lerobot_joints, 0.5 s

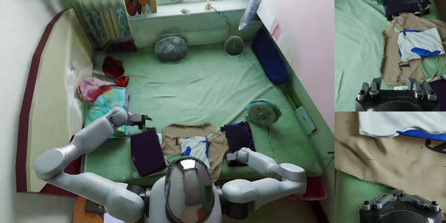R joints -22 22 -61 79 5 1 -23, 331 -397 13, 20 21 -96, 98 1 21, 0. L joints -66 -26 105 -108 -48 15 42, 465 164 425, 22 -51 -83, -96 1 -26, 54. Camera -23 49 1462, 49 1 -87, -2 -100 -2
{"right_j1.pos": -22.4, "right_j2.pos": 22.3, "right_j3.pos": -60.6, "right_j4.pos": 79.0, "right_j5.pos": 4.5, "right_j6.pos": 0.9, "right_j7.pos": -23.1, "right_grip.pos": 0, "left_j1.pos": -66.2, "left_j2.pos": -26.0, "left_j3.pos": 104.6, "left_j4.pos": -108.5, "left_j5.pos": -47.6, "left_j6.pos": 14.5, "left_j7.pos": 42.1, "left_grip.pos": 54}

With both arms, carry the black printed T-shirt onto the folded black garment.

{"right_j1.pos": -21.4, "right_j2.pos": 23.5, "right_j3.pos": -60.1, "right_j4.pos": 77.0, "right_j5.pos": 4.7, "right_j6.pos": 1.5, "right_j7.pos": -24.5, "right_grip.pos": 0, "left_j1.pos": -66.2, "left_j2.pos": -26.0, "left_j3.pos": 104.6, "left_j4.pos": -108.5, "left_j5.pos": -47.6, "left_j6.pos": 14.5, "left_j7.pos": 42.1, "left_grip.pos": 54}
